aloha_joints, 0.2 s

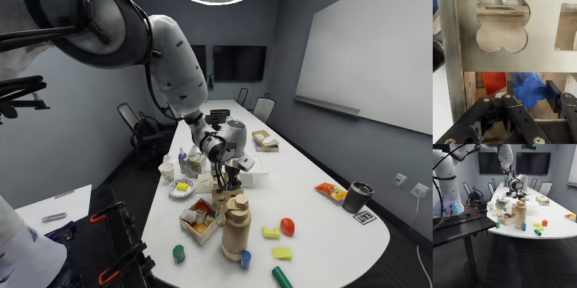R joints -18 47 9 -107 1 158 26, 630 -89 97, 9 10 -99, 63 76 13, 43. Camera 221 -412 597, 62 64 -45, 72 -70 -1
[-0.313, 0.825, 0.149, -1.861, 0.011, 2.757, 0.446, 0.49]

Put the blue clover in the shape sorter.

[-0.310, 0.823, 0.147, -1.871, 0.011, 2.777, 0.460, 0.04]
